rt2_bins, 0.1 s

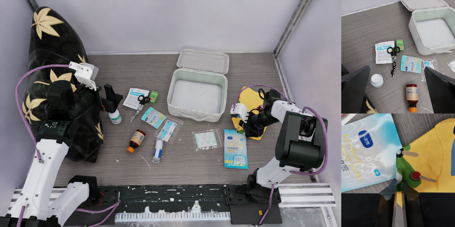R 255 -332 22, 14 39 -91, 91 -42 -4, 9. L 300 213 288, 83 -47 -30, -46 -88 11, 90. Camera -170 -2 949, 50 0 -87, -1 -100 -1

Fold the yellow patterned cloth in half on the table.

0 129 128 135 128 128 128 255 128 128 128 128 128 128 0
